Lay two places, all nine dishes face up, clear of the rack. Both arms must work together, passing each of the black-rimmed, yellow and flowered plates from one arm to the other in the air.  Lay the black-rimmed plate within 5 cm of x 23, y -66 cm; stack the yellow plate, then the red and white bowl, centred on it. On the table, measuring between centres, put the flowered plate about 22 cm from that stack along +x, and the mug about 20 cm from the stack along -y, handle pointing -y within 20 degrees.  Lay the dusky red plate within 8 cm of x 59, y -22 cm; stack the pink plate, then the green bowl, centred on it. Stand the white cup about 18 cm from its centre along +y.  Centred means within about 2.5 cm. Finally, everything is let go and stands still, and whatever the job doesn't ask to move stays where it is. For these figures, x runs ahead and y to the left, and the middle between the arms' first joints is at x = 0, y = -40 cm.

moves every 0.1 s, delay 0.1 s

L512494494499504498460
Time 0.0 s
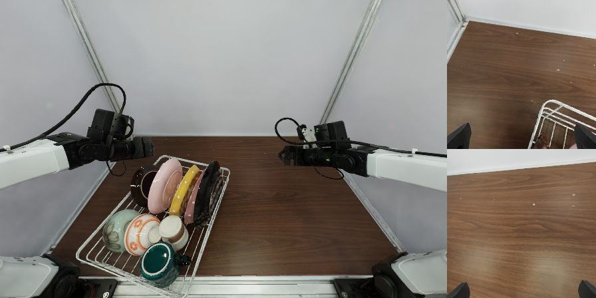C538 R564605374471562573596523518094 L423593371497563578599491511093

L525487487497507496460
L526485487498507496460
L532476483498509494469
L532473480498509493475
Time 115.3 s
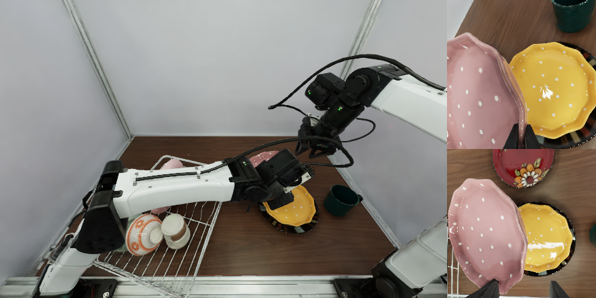C538 R562584350484596523597519487043 L546604334552568553537538415005

hold
hold
hold
hold
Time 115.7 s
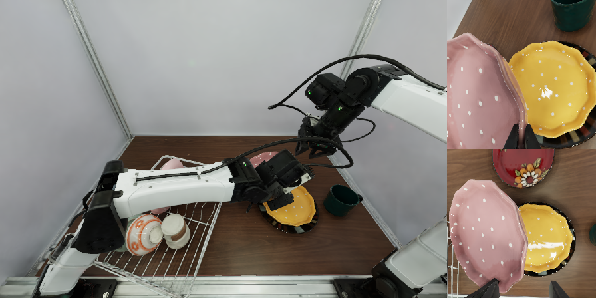C538 R562584350484596523597519487043 L546604334551568552536538415005

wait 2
R499510502499500500500
R498521504497501500500
R498520504
R497524506497501500500
R497521507
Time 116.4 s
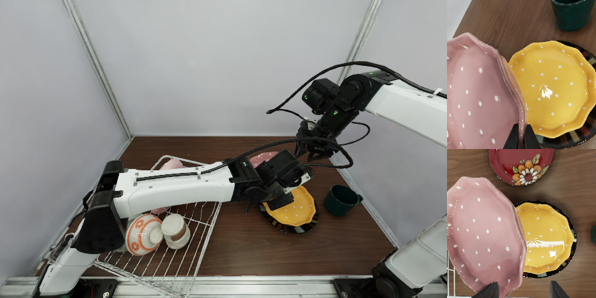C538 R562589351485597521597518486043 L546604334551568552536538415005

R497521506498501501500
R498520506
R498516506498502502500
R499515505499502502500
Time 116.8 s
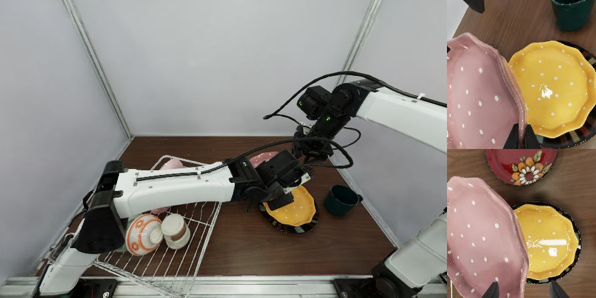C538 R561593352485597520598518486043 L546604334551568552536538415005

R499513504
R499513503498502501500
R499512503
R500514503498502501500
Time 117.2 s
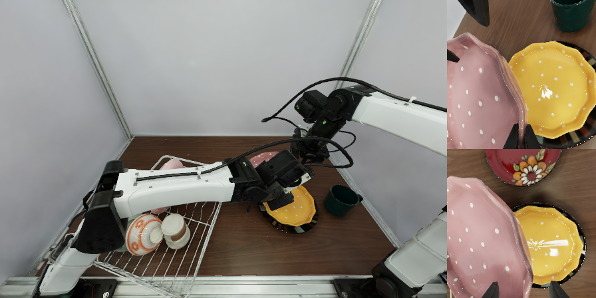C538 R560596353484597519597518486043 L546604334552568552537538415005

R501513502498502501500
R501510501498502501470
R501506501499502501470
R502505501499502501480
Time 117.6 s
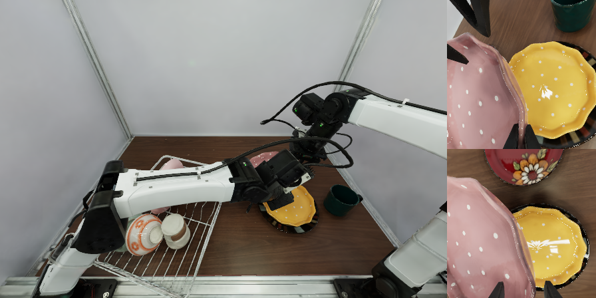C538 R560599354485597518597518486015 L546604334552568553537538415005

R501504500
R501504500
R501504500
R501502500499502501486
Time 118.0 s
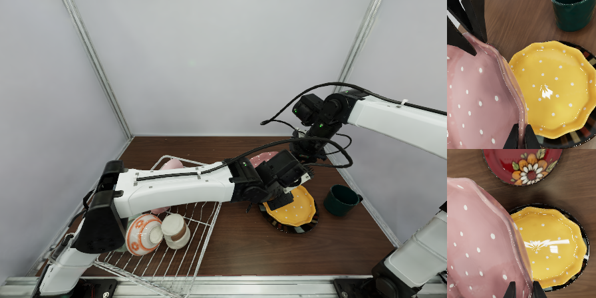C538 R559599353484597518597519486014 L546605334551568553537538415005

R501501501500501500486
R499499500500500500494 L501498499
R499499499500498499495
R500499499500497499495
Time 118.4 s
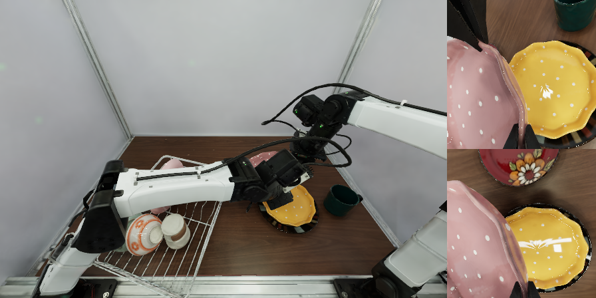C538 R560600354484597518596519482005 L546605335551568553537538415005

R500499499500498499495
hold
hold
hold
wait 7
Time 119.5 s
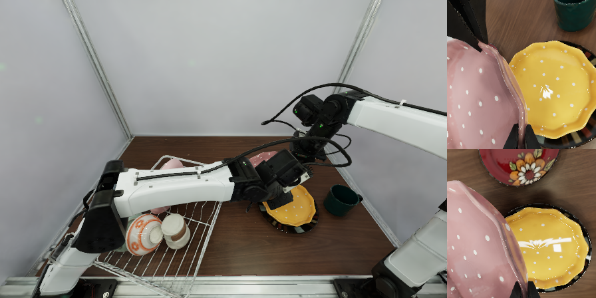C538 R560600354484597518596519482005 L546604335551568553538538415005

L500499499501501500527
L500499499501501500527
L500499500500500500523
R499497501501502502496 L494505501498498502500
R497494503503504503496 L491507501497497503500
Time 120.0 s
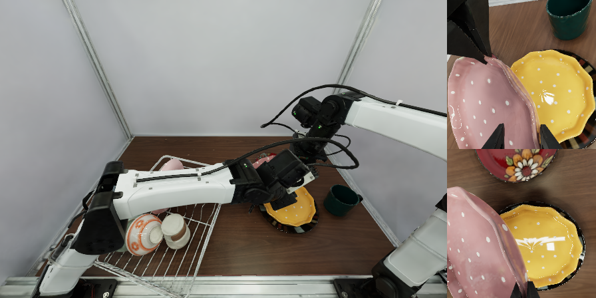C538 R561601353487598515598515486005 L548602334555565553535540415031

R497494503503504504496 L491508502497497503500
R497494503503504504496 L485501497497497503500
R497495503503503503496 L480495493497497503500
R497495503502503503496 L472485493495496502500
